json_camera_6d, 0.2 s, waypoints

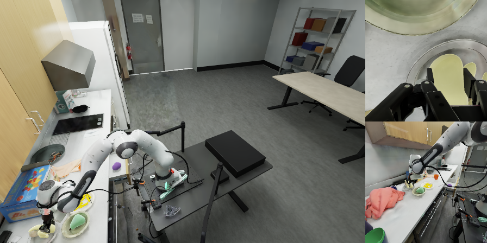R -785 632 1063, -24 88 40, 1 42 -91, 39. Camera 1377, 0 -82 -58
{"arm": {"position": [-0.785, 0.632, 1.063], "rotation": [0.970, 0.217, 0.110, 0.010, 0.416, -0.909], "gripper": 0.039}}

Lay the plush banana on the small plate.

{"arm": {"position": [-0.796, 0.643, 1.061], "rotation": [0.966, 0.225, 0.124, 0.018, 0.423, -0.906], "gripper": 0.000}}
